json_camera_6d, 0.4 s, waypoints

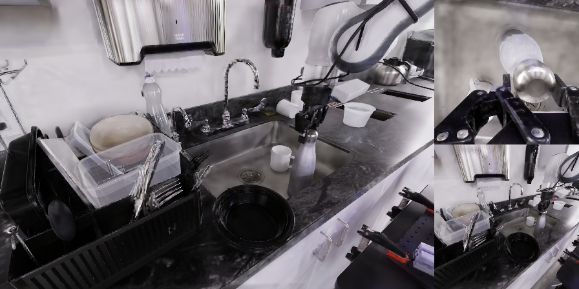R 278 -23 644, 2 87 50, -78 33 -54, 49. Camera 405, -3 -86 -50
{"arm": {"position": [0.278, -0.023, 0.644], "rotation": [0.627, 0.374, -0.683, -0.778, 0.328, -0.536], "gripper": 0.049}}

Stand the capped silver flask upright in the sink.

{"arm": {"position": [0.279, -0.022, 0.644], "rotation": [0.627, 0.370, -0.685, -0.778, 0.328, -0.535], "gripper": 0.089}}
